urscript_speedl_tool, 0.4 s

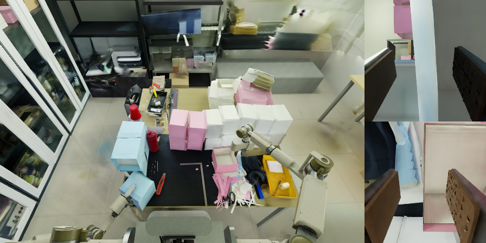R 393 1130 668, 0 100 0, -100 0 -9, 38. L -298 1146 436, 50 0 86, 0 100 0, 48. Camera 1301, 0 76 65, 100 0 0

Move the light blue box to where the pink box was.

speedl(in_tool([0.000, 0.000, 0.000, 0.00, 0.00, 0.00]), a=5) # right
rq_move(141) # right
speedl(in_tool([0.000, 0.001, 0.000, 0.00, 0.00, 0.00]), a=5) # left
rq_move(253) # left
